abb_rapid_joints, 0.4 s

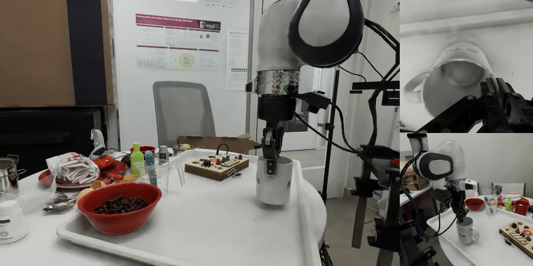R joints 4 21 -4 -154 8 176 -4, 397 -10 104, 0 0 -100, 6 100 0, 5. Camera 337 519 276, 40 -90 -17, -91 -41 0
MoveAbsJ [4.3,21.5,-3.8,-153.7,8.3,175.6,-3.6], vmax, fine, tool0;
g_MoveTo 4.9;

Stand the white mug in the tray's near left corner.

MoveAbsJ [26.6,21.6,-7.0,-147.7,7.7,168.9,17.6], vmax, fine, tool0;
g_MoveTo 0.4;
